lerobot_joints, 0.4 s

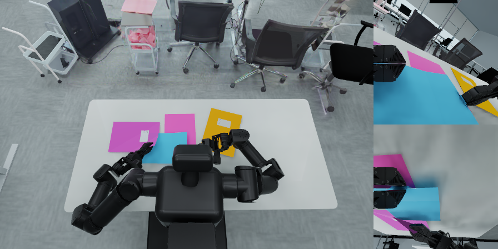R joints -15 -42 32 -103 47 -58 40, 302 0 39, 1 79 -61, 0 61 79, 9. L joints 47 43 16 -112 -20 -32 -8, 330 237 59, 78 -58 -24, -51 -35 -79, 1. Camera -187 22 1353, 45 -1 -89, 1 -100 1
{"right_j1.pos": -14.6, "right_j2.pos": -42.2, "right_j3.pos": 31.7, "right_j4.pos": -102.7, "right_j5.pos": 47.5, "right_j6.pos": -57.6, "right_j7.pos": 39.8, "right_grip.pos": 8, "left_j1.pos": 47.1, "left_j2.pos": 43.3, "left_j3.pos": 15.8, "left_j4.pos": -112.2, "left_j5.pos": -20.5, "left_j6.pos": -31.5, "left_j7.pos": -7.7, "left_grip.pos": 1}

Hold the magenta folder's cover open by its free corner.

{"right_j1.pos": -24.6, "right_j2.pos": -30.2, "right_j3.pos": 38.0, "right_j4.pos": -90.9, "right_j5.pos": 50.4, "right_j6.pos": -57.0, "right_j7.pos": 41.4, "right_grip.pos": 0, "left_j1.pos": 47.5, "left_j2.pos": 44.4, "left_j3.pos": 16.4, "left_j4.pos": -113.1, "left_j5.pos": -15.8, "left_j6.pos": -30.2, "left_j7.pos": -10.7, "left_grip.pos": 0}
